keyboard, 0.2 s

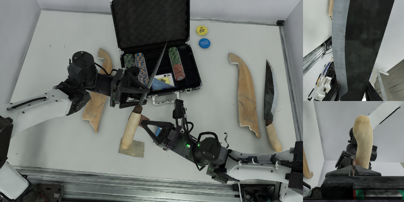R -13 628 189, -88 -10 47, 5 -99 -11, 4. L -22 618 272, 96 7 -27, 16 -92 35, 42. Camera 851, 0 92 38, 100 0 0

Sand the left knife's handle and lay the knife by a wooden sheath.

R> a8 f1 s27 i1 q10 l1 x4 L> x15
